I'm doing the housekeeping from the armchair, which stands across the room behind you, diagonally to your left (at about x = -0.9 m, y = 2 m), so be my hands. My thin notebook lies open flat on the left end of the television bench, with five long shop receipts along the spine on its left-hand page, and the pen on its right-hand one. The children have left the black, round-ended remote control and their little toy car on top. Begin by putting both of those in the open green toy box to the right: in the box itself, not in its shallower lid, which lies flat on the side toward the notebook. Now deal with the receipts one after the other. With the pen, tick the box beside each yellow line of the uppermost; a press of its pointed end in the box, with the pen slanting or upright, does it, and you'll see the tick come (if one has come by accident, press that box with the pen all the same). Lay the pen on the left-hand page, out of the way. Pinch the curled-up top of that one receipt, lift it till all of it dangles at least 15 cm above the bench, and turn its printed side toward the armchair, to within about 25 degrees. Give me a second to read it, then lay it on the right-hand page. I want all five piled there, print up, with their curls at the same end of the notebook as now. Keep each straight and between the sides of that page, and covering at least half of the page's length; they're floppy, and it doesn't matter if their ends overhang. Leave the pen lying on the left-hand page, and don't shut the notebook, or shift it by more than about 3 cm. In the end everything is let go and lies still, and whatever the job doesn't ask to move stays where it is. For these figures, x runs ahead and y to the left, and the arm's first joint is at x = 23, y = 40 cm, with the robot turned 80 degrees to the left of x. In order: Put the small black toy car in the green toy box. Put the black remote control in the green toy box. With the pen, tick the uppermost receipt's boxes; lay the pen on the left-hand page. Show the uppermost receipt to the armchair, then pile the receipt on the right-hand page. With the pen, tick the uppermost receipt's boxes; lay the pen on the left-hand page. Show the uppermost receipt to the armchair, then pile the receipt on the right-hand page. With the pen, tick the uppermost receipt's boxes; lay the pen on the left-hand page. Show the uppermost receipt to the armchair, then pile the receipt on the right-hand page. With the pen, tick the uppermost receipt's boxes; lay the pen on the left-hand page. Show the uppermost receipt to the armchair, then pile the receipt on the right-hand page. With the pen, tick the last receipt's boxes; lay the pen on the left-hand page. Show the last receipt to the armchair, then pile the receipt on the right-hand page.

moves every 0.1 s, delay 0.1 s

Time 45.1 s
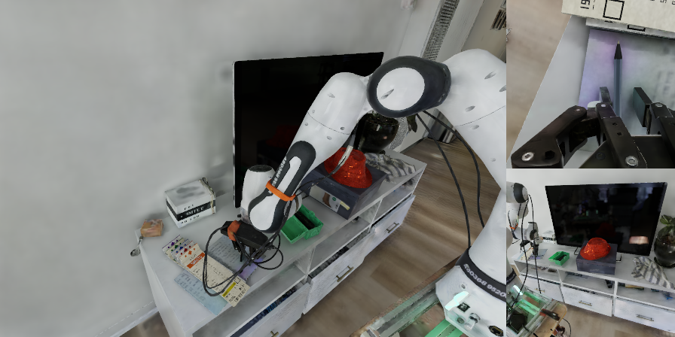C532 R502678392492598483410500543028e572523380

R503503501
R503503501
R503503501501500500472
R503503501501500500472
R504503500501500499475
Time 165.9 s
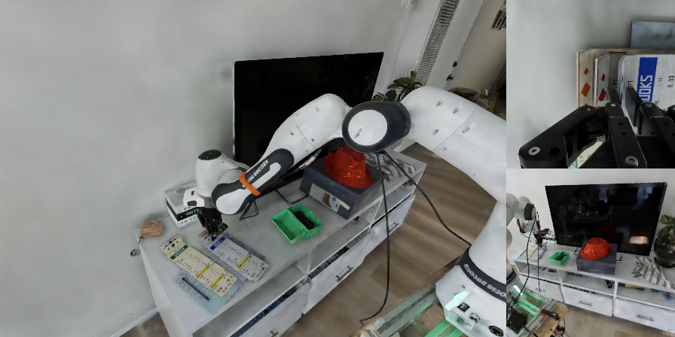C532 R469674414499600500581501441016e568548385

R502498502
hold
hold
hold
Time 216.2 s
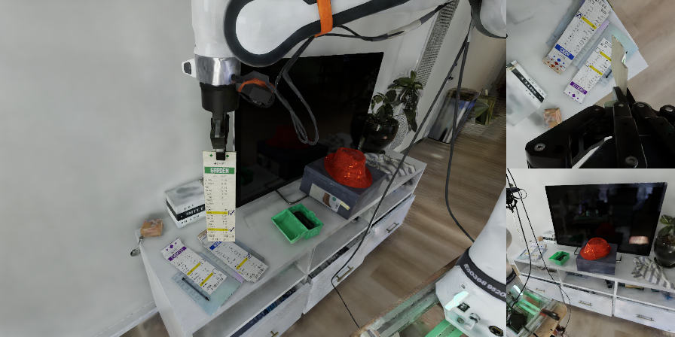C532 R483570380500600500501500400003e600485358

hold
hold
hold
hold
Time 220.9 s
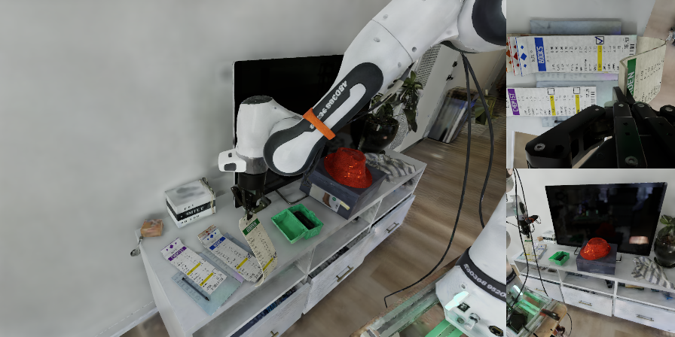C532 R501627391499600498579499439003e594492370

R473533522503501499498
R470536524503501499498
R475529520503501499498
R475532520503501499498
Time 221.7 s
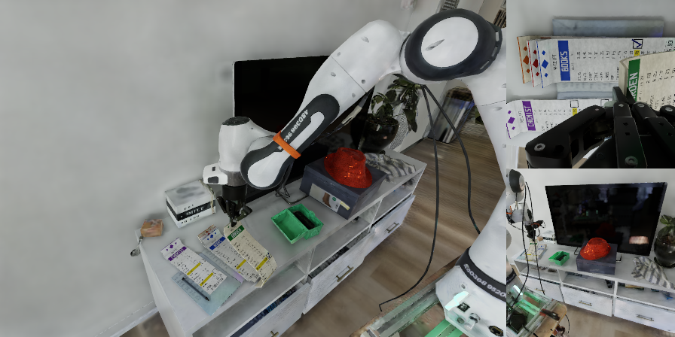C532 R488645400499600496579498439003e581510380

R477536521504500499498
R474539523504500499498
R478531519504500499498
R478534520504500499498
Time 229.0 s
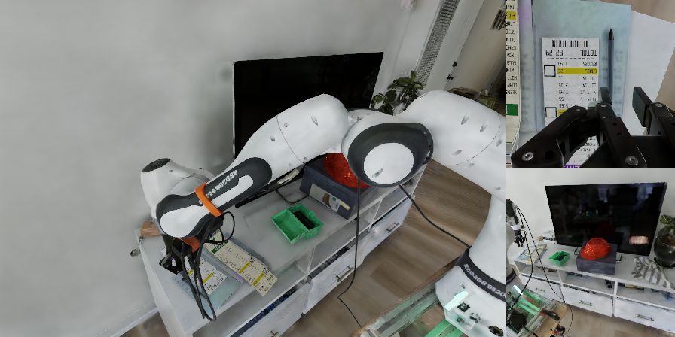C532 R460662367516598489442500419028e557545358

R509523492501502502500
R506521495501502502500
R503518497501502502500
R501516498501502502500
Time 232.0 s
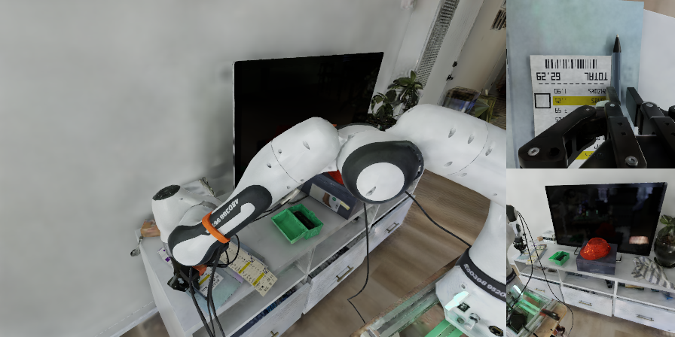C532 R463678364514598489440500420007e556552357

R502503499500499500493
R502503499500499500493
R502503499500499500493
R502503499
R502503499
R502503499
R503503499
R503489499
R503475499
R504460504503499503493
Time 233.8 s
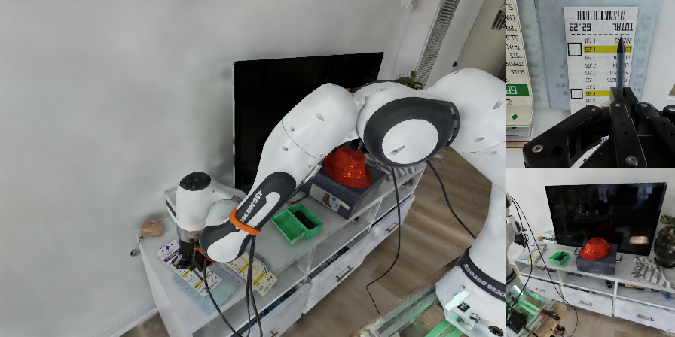C532 R460665377483598511440498420007e559530354

R527478525514501515493
R524480516510501509493
R522484514508501508493
R519486514508501508493
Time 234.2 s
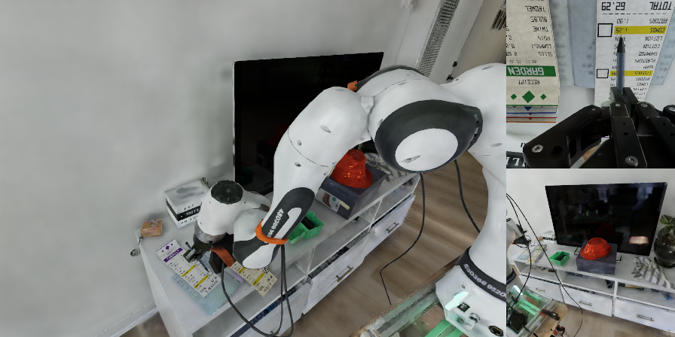C532 R463663384468592523439499421007e559527347

R517488516508501508493
R516492512506501505493
R513500507503500502493
R511505505
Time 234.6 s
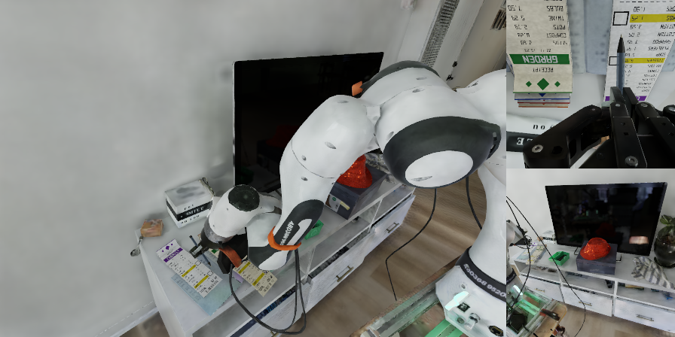C532 R465661387461587529439499421007e559527341

R509507506501501500493
R508508507
R507508506
R506507505
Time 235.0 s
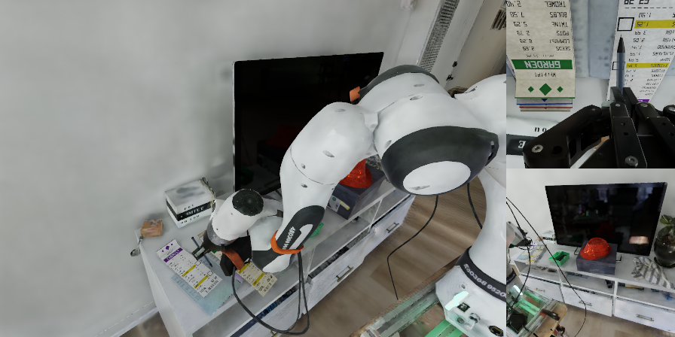C532 R466663387460587530439499421007e559528340

R505504504
R503501505
R503499505
R502498505
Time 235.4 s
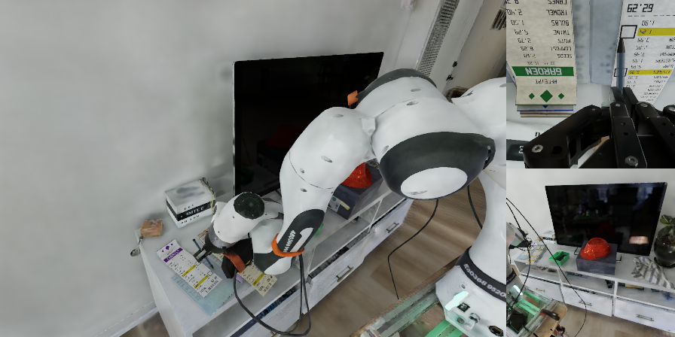C532 R466665387460587530439499421007e558530339

R503498505
R503498505
R503499504
R503499503
R503500501
R503500500
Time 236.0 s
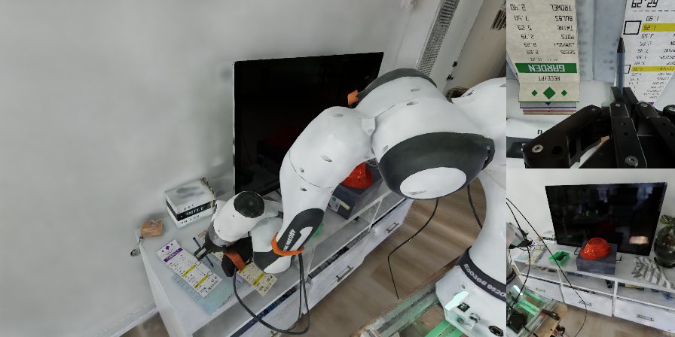C532 R466664389460587530439500421007e558530339

R503500500
R503500500
R503500500
R503500500
R502500500
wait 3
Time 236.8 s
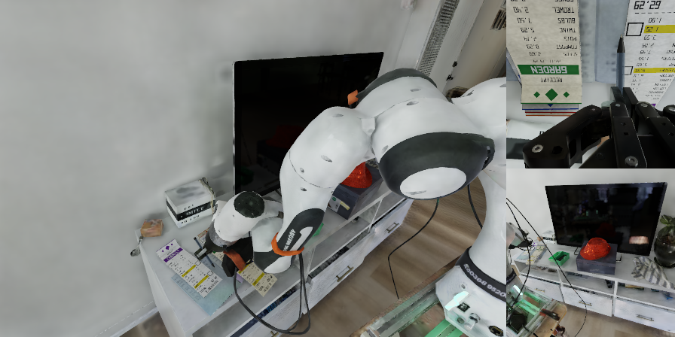C532 R467665389461587531438500421007e558530339

R500498499
R500498499
hold
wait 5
R498505500
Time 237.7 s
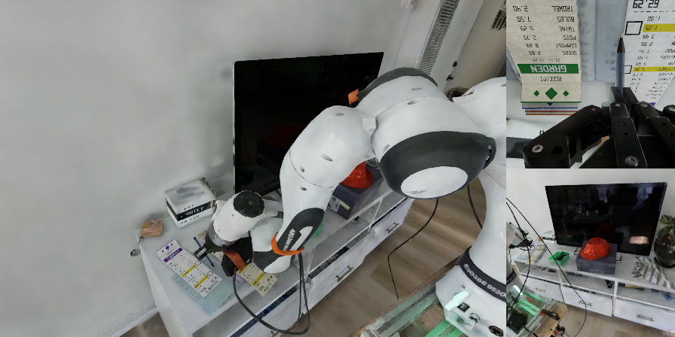C532 R467664389461587531438500421007e558529339

R496510500
R495510500
R494513499
R494516500
R493516500
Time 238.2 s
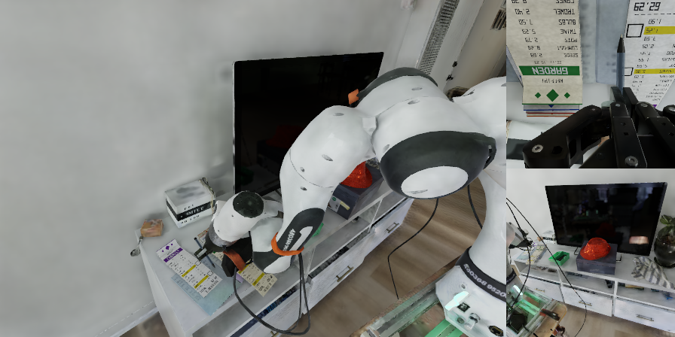C532 R467665388462587531438501422007e558530339

R493517501
R491518501
R491517501
R491515501
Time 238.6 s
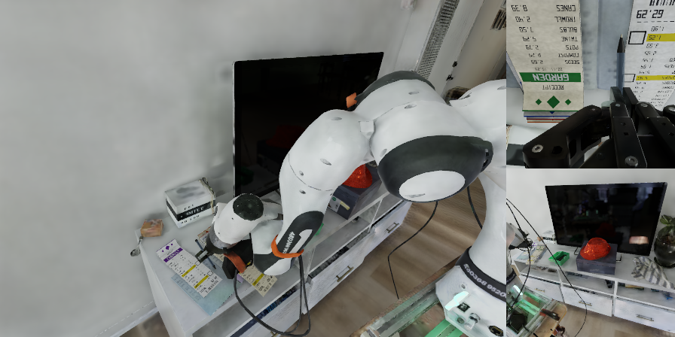C532 R468667389463588531438501422007e558531339

R491512500
R493510500500499503493
R495509499500499503493
R496508499500498503493
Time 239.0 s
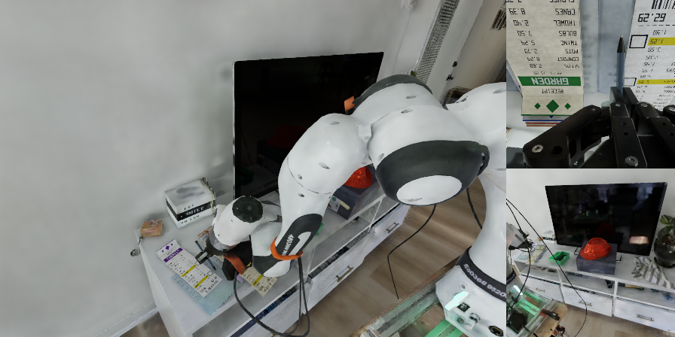C532 R468669389463588531438501422007e557532339

R495506499500498503493
R495505499500498503493
R495504499
R495504499
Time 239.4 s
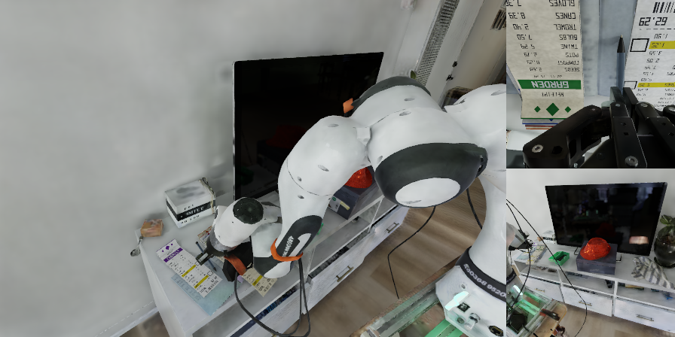C532 R468669388463588531438501422007e557533339

R495504499
R496504500
R496504501
R498504502
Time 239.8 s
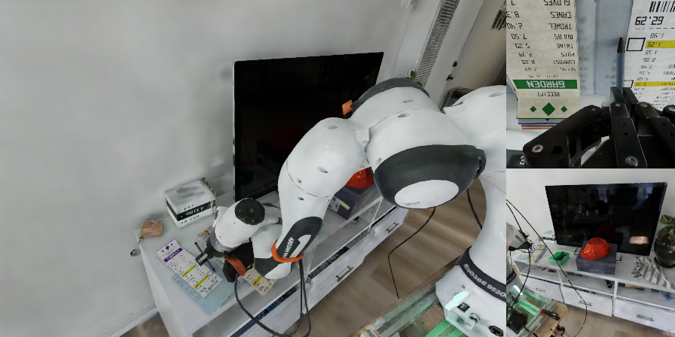C532 R467669388461587530439500421007e557533339

R499504502
R500504502
R500504502
R500504502
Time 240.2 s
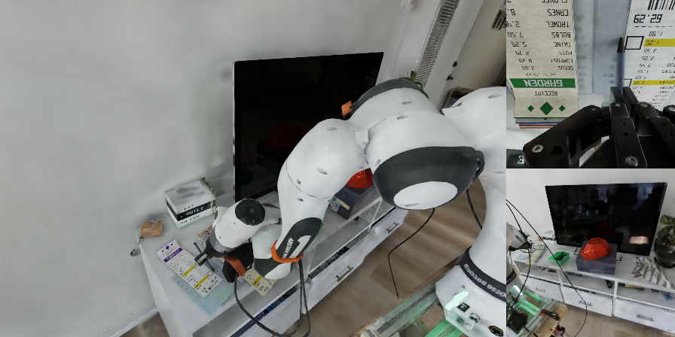C532 R467669388460587530439499421007e557534339

R499493503
R497482504
R486480513
R476478521
R471480527
R470484526
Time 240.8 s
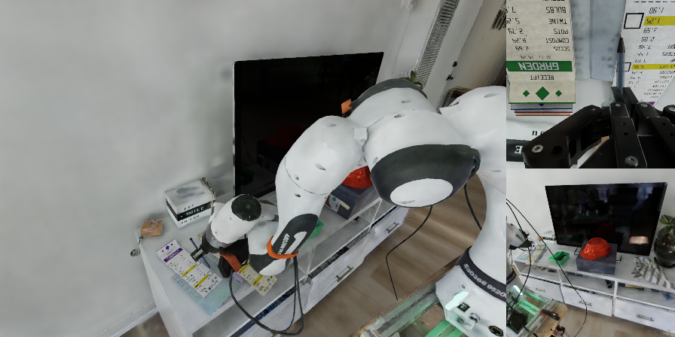C532 R461666392458586531439499421007e557534342

R476488520499500497493
R483499512500500497493
R489509506500500497493
R494512502500499497493
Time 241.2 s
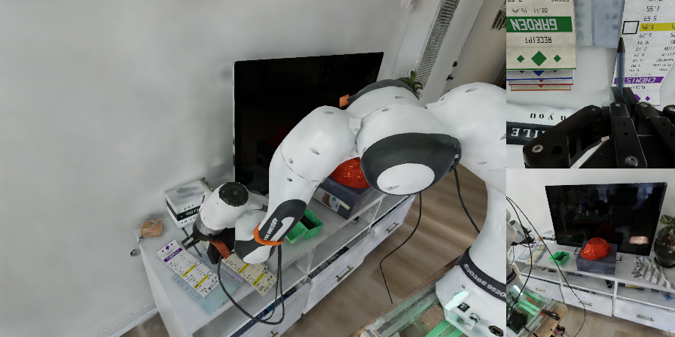C532 R455663397459586531438498421007e557535348

R497514500
R498513501
R498507502
R498506502
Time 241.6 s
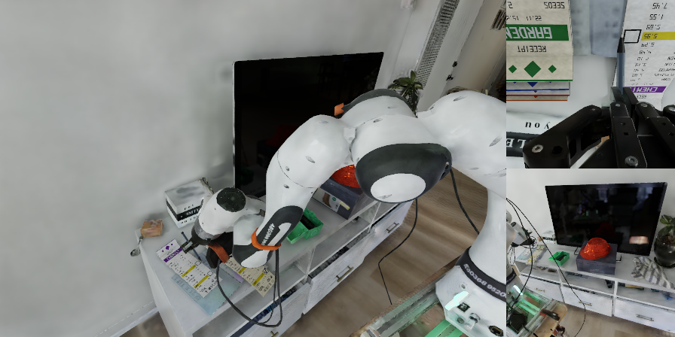C532 R454669397459586530439499421007e556540348

R498505502
R499505501
R500504501
R502504500
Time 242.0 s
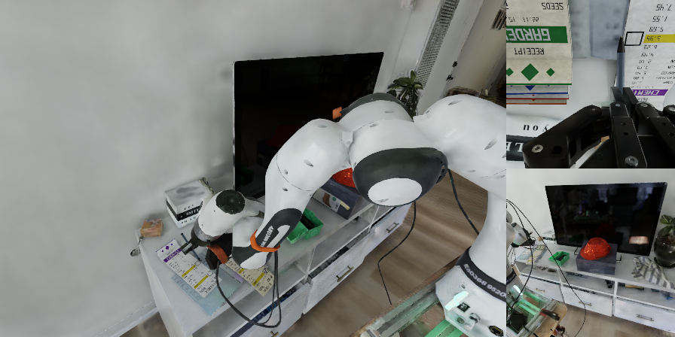C532 R453669397459586531439499421007e556541349

R504504500
R506504499
R506504499
R506504499
R506504499
R506504499
R506504499
R506504499
R506504499
R506504499
R506495499
R505485499
R497485496
R491485494
R488485494
R487489495
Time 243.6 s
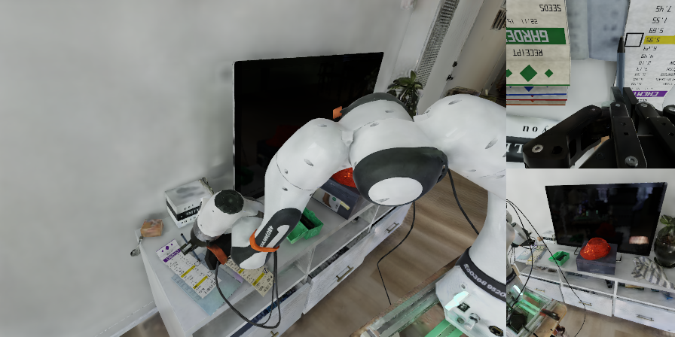C532 R453669396460586530439499421007e556541348

R489493498
R491495500
R491498502
R491500503
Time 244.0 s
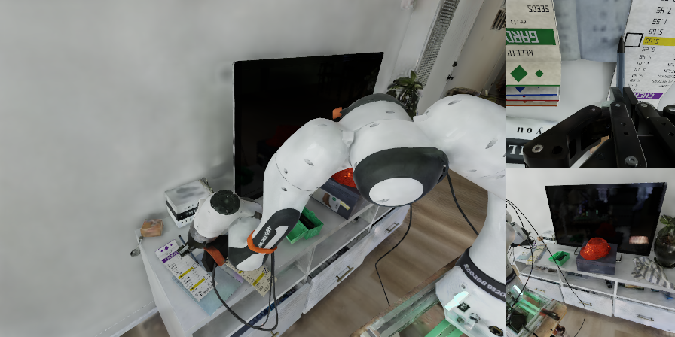C532 R452670395461587530439500421007e555541348

R492502503
R492503502
R494502502
R495502502
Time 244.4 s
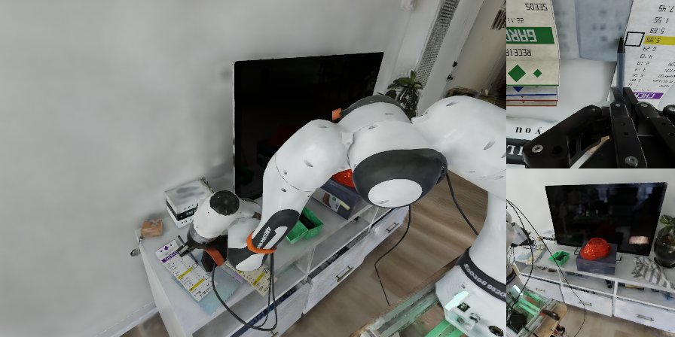C532 R452670395461587530439500421007e555542348

R497501501
R499501500
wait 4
R499494500
R499486500
R499479500
R499472500
R496471498
R494473496
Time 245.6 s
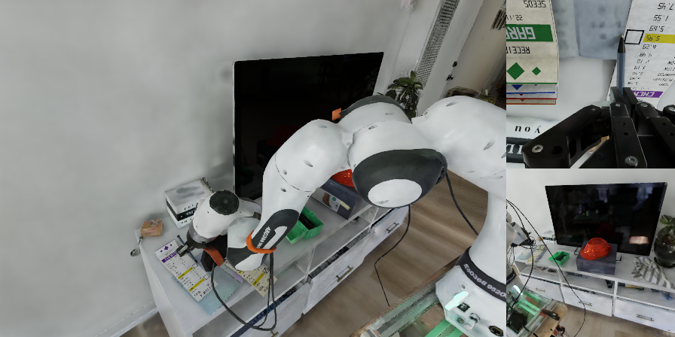C532 R451669395460587530439499421007e555542348

R494478494
R493484492
R494491494
R494496497
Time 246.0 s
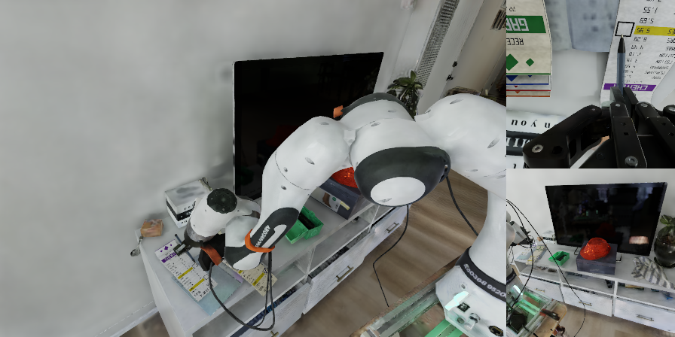C532 R450667394460587530439499421007e556541348

R494496499
R494499501
R493500501
R492499501
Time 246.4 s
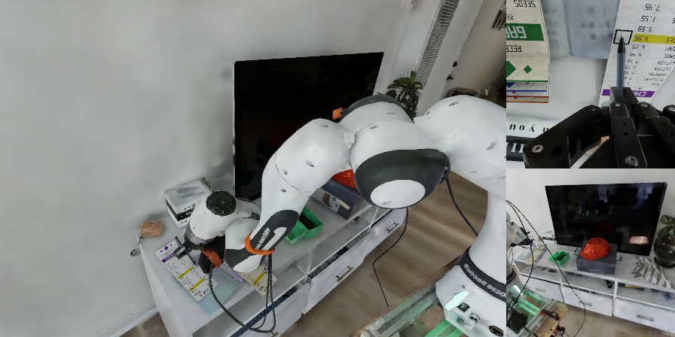C532 R450670393461587530440500420007e555542347

R492498501
R492500502
R493502502
R494502502
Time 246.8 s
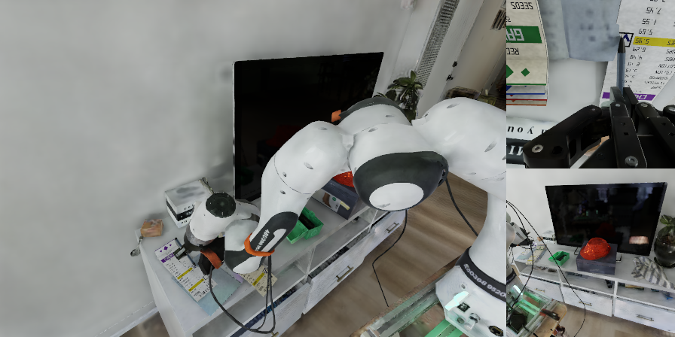C532 R450670393461587530440500420007e555543347

R495502502
R497501501
R499501500
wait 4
R499490500
R499480500
R506474493
R512469487
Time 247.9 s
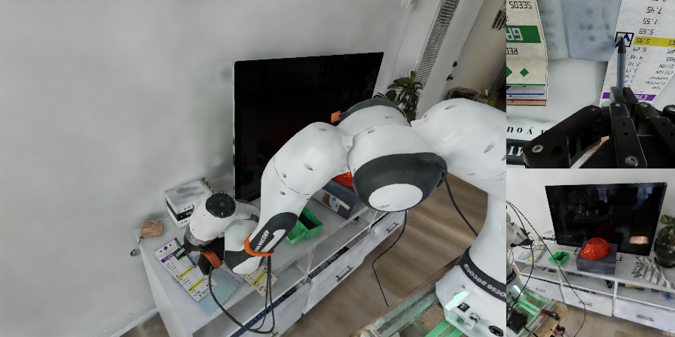C532 R450670393461587530440500420007e555542347

R522469478
R527471474
R526474477
R523483482500503501493
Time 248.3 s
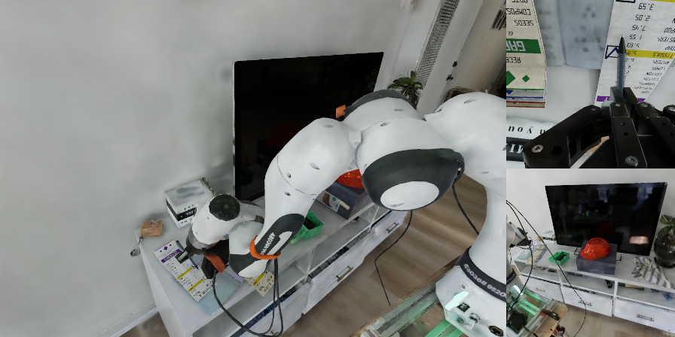C532 R455668386461587530441501420007e556538342

R519489488500503502493
R513489494500502502493
R507492499500502503493
R502493502500502503493
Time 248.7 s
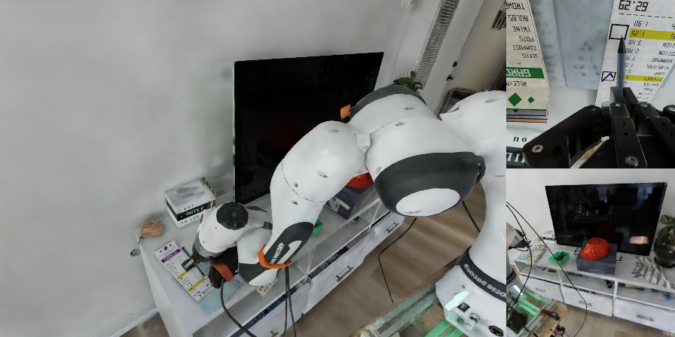C532 R459669382462588530440502420007e556536338

R499493503500502503493
R497495503500502503493
R496496502500501504493
R495498502500501504493
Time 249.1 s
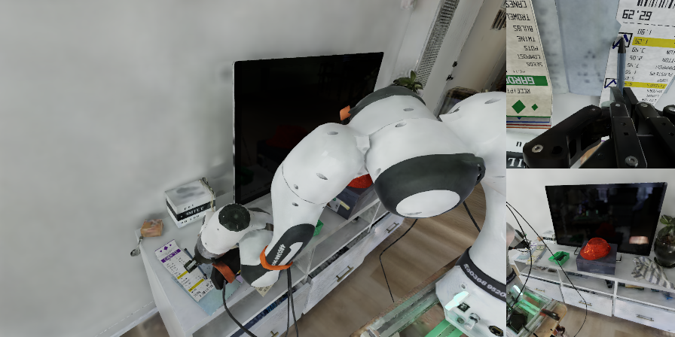C532 R461670383463588530440502420007e556536337

R495499502500501503493
R496498502500501503493
R497498502500501503493
R499498501500501503493
R501498501500501503493
R501498501500501503493
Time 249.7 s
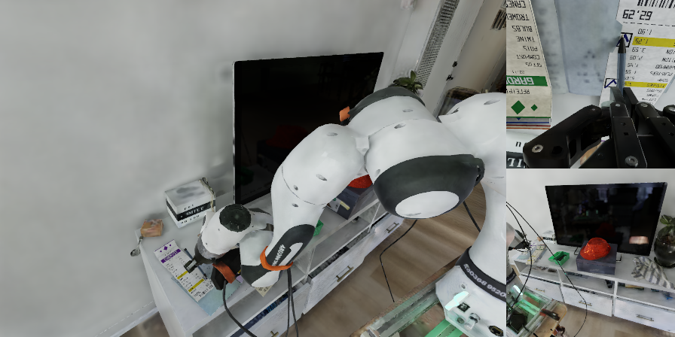C532 R460671383462588530440501420007e556536337

R501498501
R501498501
R501498501
R501498501
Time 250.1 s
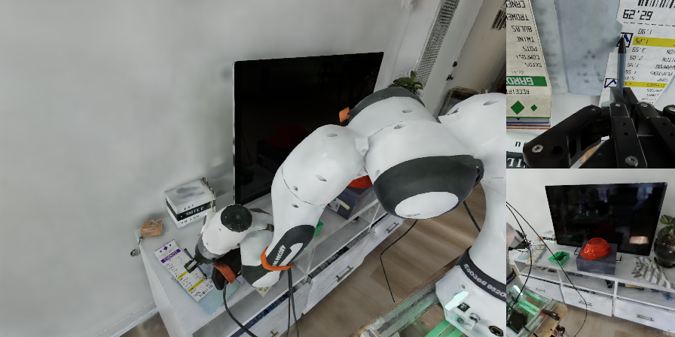C532 R460671383461587530440501420007e556537337

R501498501
R501498501
R501498501
R501486501
R501475500
R507471499497502497493
R513467497493502492493
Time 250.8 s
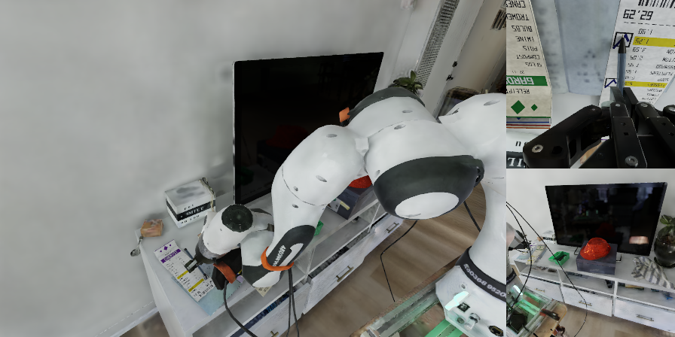C532 R461670383461587530440500420007e557535339

R521470495489501487493
R524473493486500484493
R527476493485499482493
R527479493485498482493
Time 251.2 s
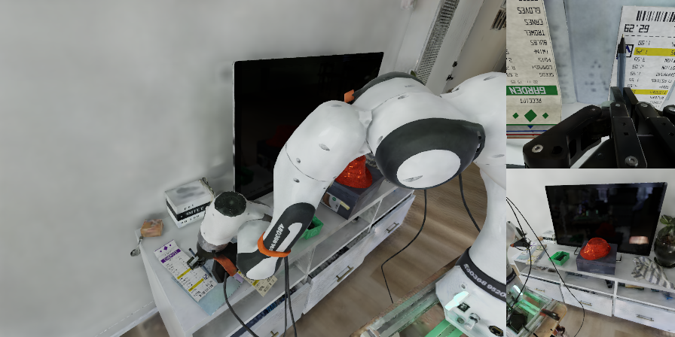C532 R466669382473594522437500422007e559529346

R527482492485497482493
R525484491485497482493
R521489492484498483493
R517493492484498483493
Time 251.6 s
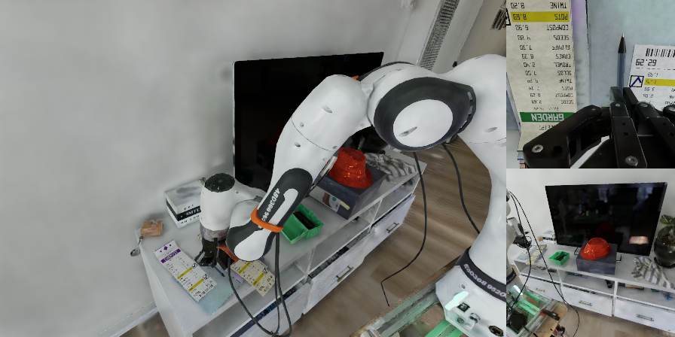C532 R477668380495600506438501422007e562525358

R509501495486499485493
R500508497488499488493
R494513499491499491493
R491514499493499495493
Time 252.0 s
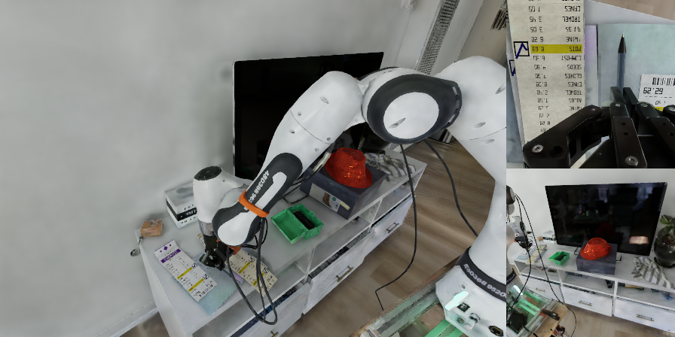C532 R481670378509599495438502422007e563527363

R490511500496499497493
R490507501497499499493
R490502501
R491496502
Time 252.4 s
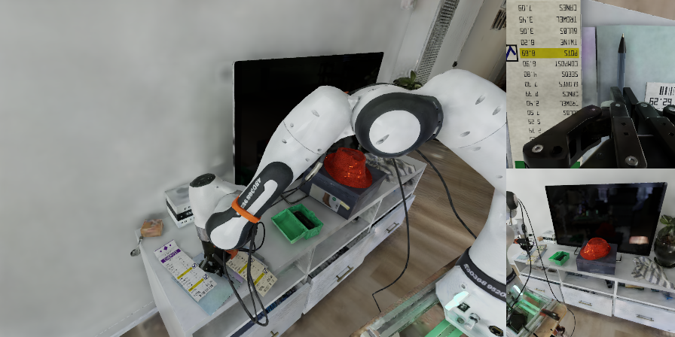C532 R481677378512599492438501422007e561534365

R491495502
R493498501
R494501501
R494501501
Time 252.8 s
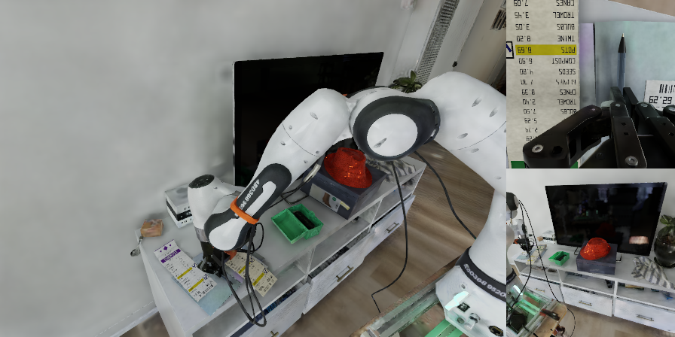C532 R480678378512599492438501422007e560535365

R494501501
R495500501
R495500501
R495499501
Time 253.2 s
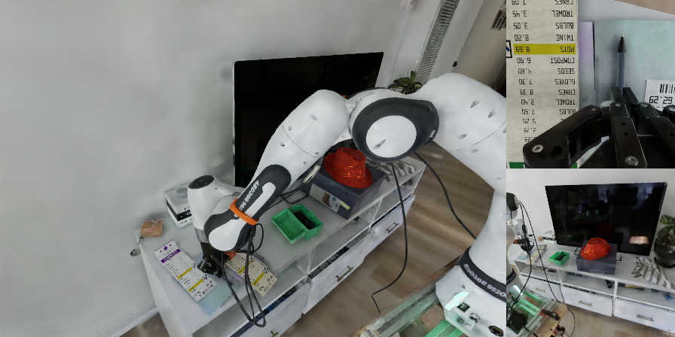C532 R480678378512599492438501422007e560536365

R495499501
R495499501
R495499501
R495498501
R495497501498499500514
R495495501498499500514
R495494501498499500513
R495493501
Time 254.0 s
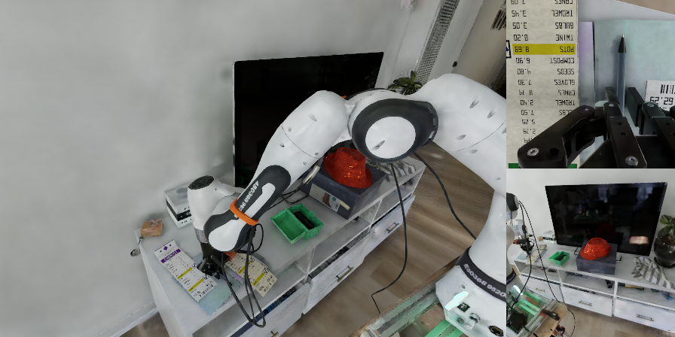C532 R480679378512599492438501422019e560536365

R495490501
R495486501
R495477501500497503500
R495467501502496505500
R495458502504489508500
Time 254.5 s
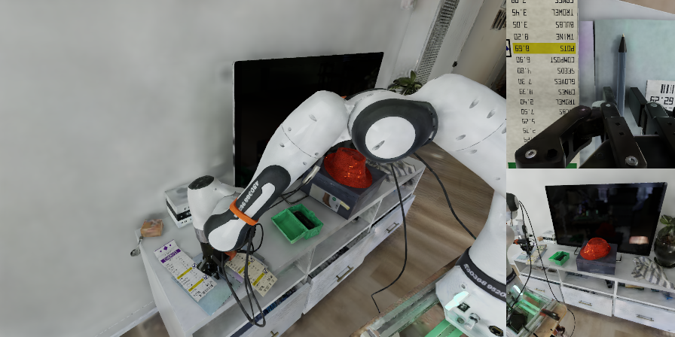C532 R480678378512599492438501421021e560536365

R497451502505483509500
R498451503506477509522
R498454504507475509522
R493462506508474509518
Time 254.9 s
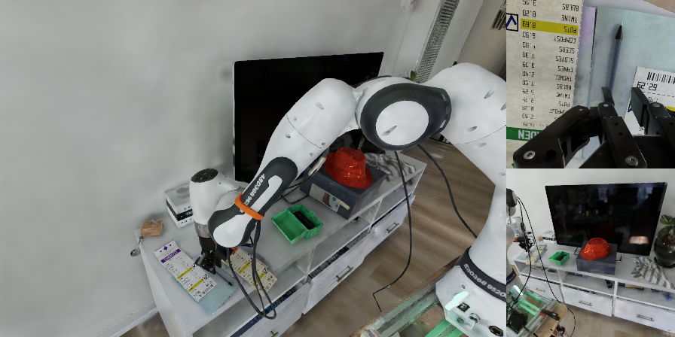C532 R477671378505600496450499413029e562530364

R488470508508474509510
R481477510509474508500
R476482512509474508500
R472485513510473508500
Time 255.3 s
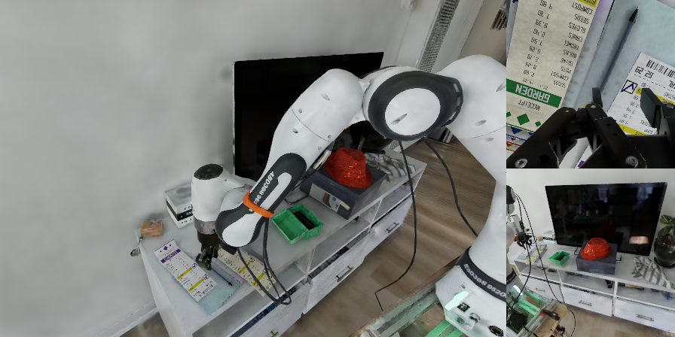C532 R473666380497600503473502404043e563526364

R468487514510473507500
R464490516511474507500
R461492517512474507500
R459494518513474507500
